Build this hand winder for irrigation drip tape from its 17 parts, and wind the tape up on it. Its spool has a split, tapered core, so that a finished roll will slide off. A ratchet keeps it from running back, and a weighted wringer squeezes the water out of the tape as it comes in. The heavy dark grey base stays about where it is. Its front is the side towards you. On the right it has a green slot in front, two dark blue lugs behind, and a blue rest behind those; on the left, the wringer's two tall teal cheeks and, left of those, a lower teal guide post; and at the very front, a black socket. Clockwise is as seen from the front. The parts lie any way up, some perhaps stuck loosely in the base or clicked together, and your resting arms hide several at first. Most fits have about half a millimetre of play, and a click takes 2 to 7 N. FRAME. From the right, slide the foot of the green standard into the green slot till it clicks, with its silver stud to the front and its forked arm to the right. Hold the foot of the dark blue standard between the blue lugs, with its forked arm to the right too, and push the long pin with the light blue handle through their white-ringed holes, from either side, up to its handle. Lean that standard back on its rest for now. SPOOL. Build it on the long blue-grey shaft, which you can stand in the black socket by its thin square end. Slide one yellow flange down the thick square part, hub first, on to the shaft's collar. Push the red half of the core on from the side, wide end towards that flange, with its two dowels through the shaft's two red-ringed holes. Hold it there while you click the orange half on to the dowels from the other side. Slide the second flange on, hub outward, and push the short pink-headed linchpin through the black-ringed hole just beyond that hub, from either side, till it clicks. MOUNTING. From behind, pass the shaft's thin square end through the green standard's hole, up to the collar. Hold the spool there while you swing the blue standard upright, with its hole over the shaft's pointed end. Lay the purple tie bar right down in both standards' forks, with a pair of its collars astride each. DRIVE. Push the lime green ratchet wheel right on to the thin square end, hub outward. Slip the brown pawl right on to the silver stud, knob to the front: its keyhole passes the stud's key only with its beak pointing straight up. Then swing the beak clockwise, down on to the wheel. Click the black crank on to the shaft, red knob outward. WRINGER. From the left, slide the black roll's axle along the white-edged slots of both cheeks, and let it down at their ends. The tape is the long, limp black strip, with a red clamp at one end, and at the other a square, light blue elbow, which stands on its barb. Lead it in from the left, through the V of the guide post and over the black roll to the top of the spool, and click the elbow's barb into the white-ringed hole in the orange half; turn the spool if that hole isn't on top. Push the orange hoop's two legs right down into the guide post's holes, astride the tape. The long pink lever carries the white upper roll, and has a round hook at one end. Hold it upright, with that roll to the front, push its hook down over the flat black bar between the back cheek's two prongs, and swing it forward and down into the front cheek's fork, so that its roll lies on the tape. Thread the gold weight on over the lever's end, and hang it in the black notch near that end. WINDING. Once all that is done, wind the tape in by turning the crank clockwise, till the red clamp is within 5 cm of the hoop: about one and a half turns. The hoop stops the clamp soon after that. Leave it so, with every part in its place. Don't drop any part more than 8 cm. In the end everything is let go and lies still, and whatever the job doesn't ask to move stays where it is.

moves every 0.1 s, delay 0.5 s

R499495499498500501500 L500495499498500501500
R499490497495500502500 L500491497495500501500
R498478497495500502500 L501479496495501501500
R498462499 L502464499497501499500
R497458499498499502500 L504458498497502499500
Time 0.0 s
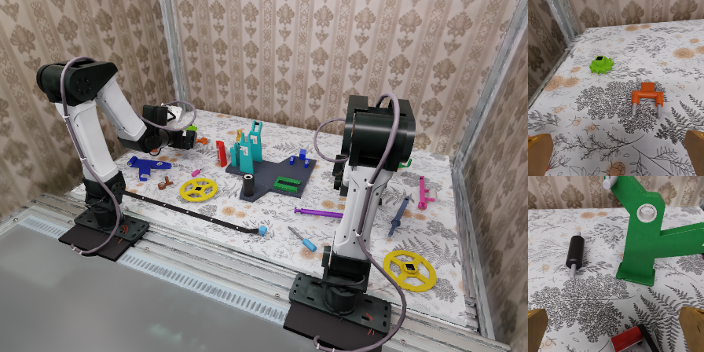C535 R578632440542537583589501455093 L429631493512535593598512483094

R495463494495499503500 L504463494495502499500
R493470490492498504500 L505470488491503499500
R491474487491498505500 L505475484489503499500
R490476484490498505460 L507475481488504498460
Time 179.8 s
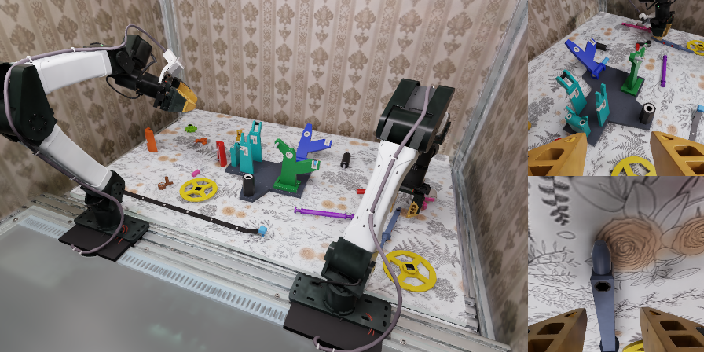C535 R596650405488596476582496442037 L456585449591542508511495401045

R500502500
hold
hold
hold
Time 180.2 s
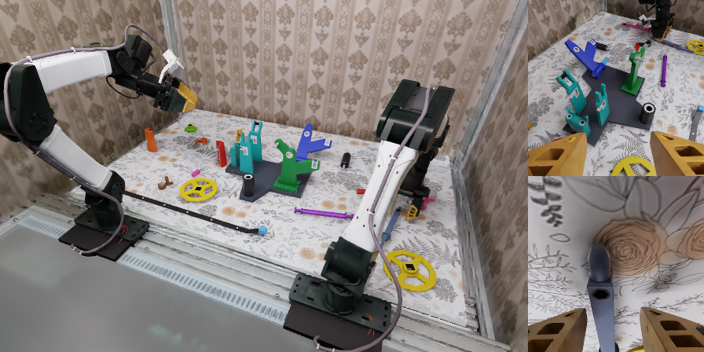C535 R595652404488596476582496442037 L456585449591542508511495401045

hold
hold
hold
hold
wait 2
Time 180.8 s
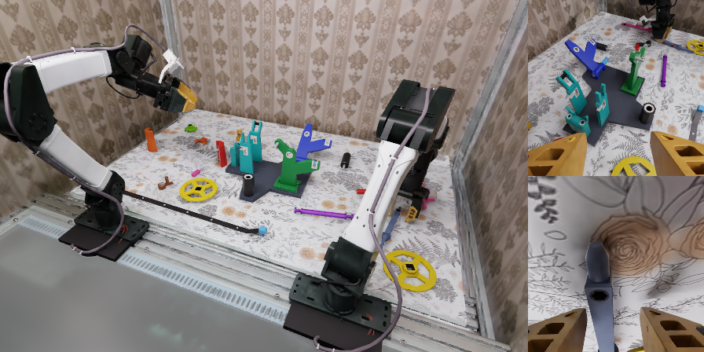C535 R595652404488596475582496443037 L456585449591542508511495401045

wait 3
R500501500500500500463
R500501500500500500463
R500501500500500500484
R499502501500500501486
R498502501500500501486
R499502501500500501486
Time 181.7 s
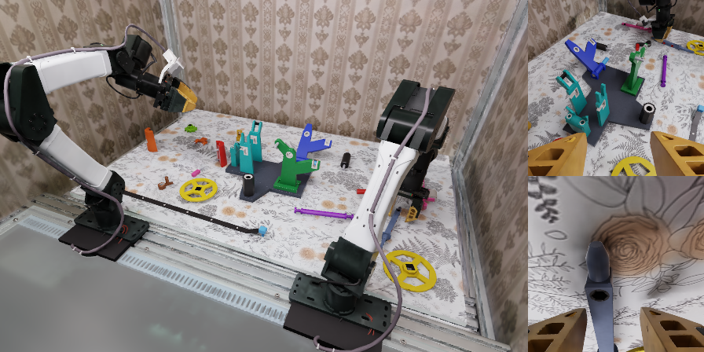C535 R595652404488596475582496443026 L456585449591542508511495401045

R499501501
R499501501
R499501501
hold
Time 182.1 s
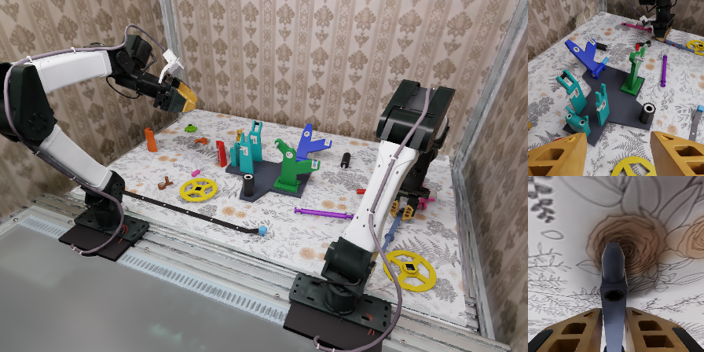C535 R595652404488596475582495443014 L456585449591542508511495401045

R497490499500501501490
R495478498
R491463507506500498490
R487449514513500495490
R474447515517499494490
R461450514520497493490
R457465509517498495490
R457476510517498495490
R460479513519499494490
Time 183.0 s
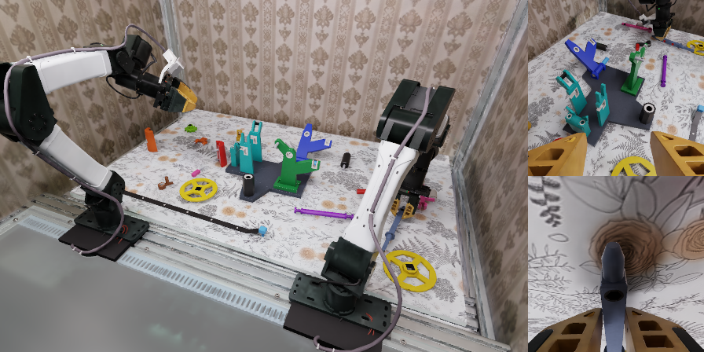C535 R596650405489597477582496443014 L456585449591542508511495401045

R467480513519500493490
R466476516521500492490
R466475519523500492490
R469478516521500493490
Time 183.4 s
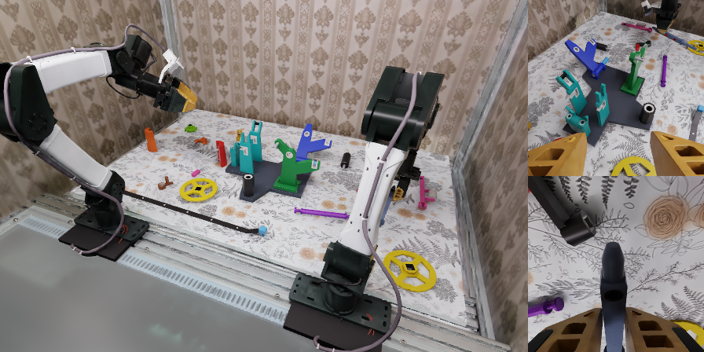C535 R586638409496600492585499448014 L456585449591542508511495401045

R468477517522500493490
R467477518523501493490
R470478518522501493490
R469475519524501493490
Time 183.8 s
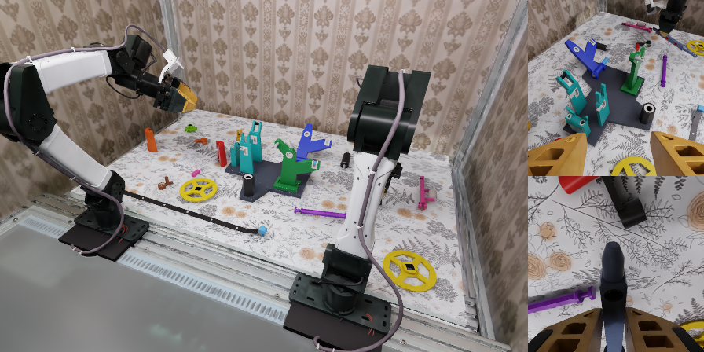C535 R574635411502600506588502452014 L456585449591542508511495401045

R471473521526502492490
R474475519524503492490
R473472521526503493490
R473470523527504493490
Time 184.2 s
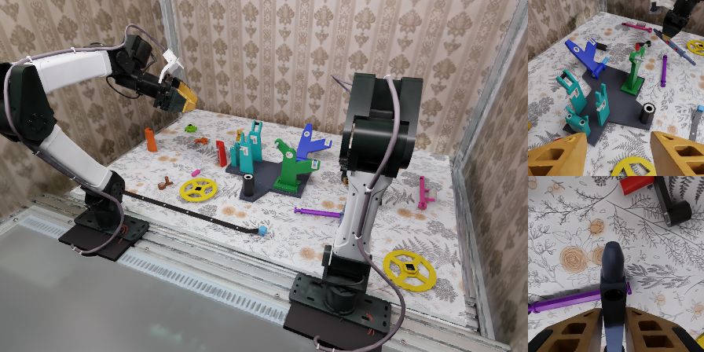C535 R562631413505598521590505457014 L456585449591542508511495401045

R475471522526503494490
R472470523527503494490
R471470524529504494490
R473471522527504495490
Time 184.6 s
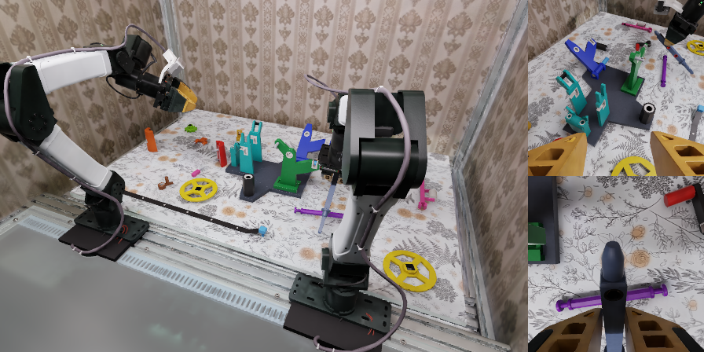C535 R550628416509593536593506463014 L456585449591542508511495401045

R473466523529504497490
R473461524531504498490
R473461523531504499490
R470458523532503499490
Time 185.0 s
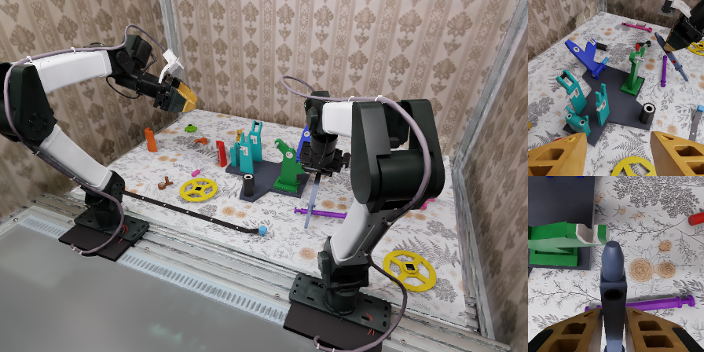C535 R539625420512586550595505468014 L456585449591542508511495401045

R469457523532503499490
R470458522531503500490
R468461520530503500490
R466465519528503500490
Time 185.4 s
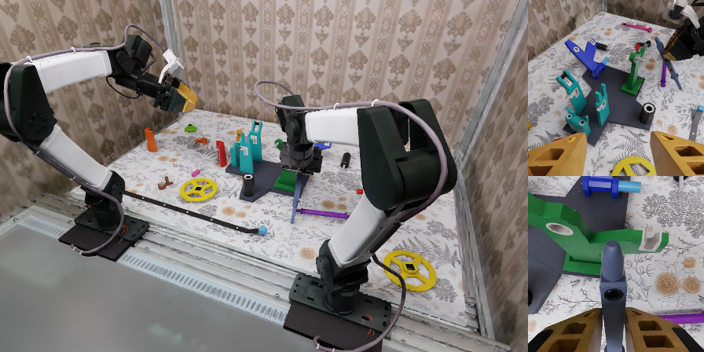C535 R528623423514576563597503475014 L456585449591542508511495401045

R470467516526503501490
R472467515525502502490
R475466514525502502490
R477468512523502502490
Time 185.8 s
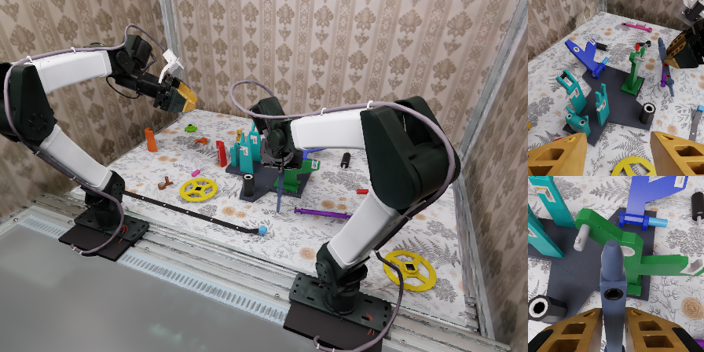C535 R516617427513562577598503481014 L456585449591542508511495401045

R480471510521502502490
R486472509518503503490
R490473508517503504490
R492476506515503504490
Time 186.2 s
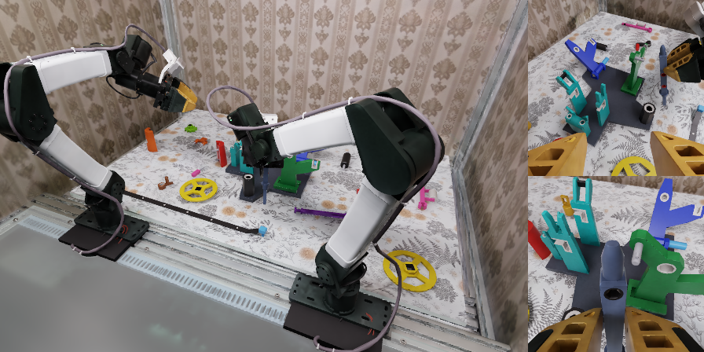C535 R506614431512549586599501486014 L456585449591542508511495401045

R492477505515503505490
R493480503513503505490
R493482503513503506490
R493481504513503507490
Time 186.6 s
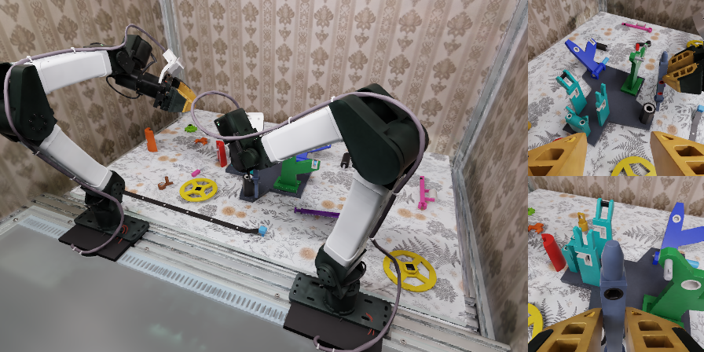C535 R499612433511540591599498489014 L456585449591542508511495401045

R492482504513502508490
R491482503512501509490
R490483502512501510490
R489484502512500511490
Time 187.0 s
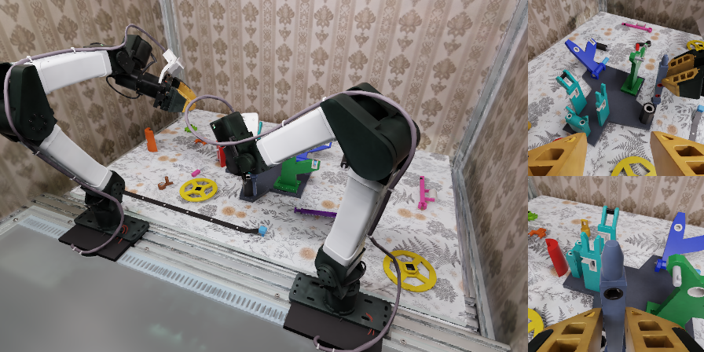C535 R497612434512535593599495489014 L456585449591542508511495401045

R489486502511500511490
R489485502510499512490
R488487501509498512490
R487489501508498512490
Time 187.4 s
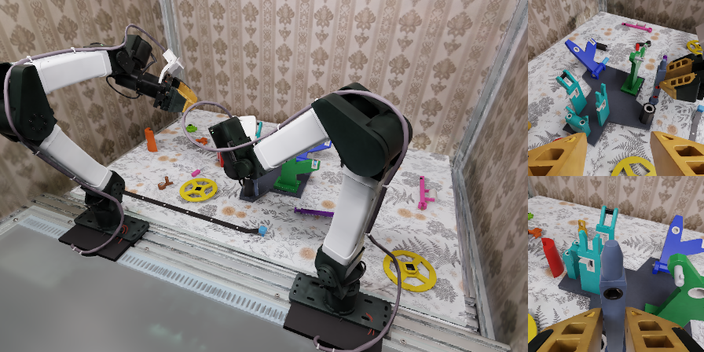C535 R497614434514532594599492488014 L456585449591542508511495401045

R487491500508497512490
R488492500507497511490
R488492499506497511490
R487491500505497511490
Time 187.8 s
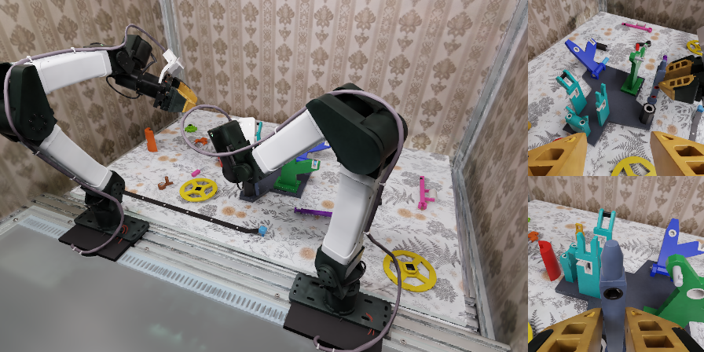C535 R497614435516529594599492486014 L456585449591542508511495401045

R487491500505496511490
R487492500505496511490
R487492500505496511490
R487492500505496510490
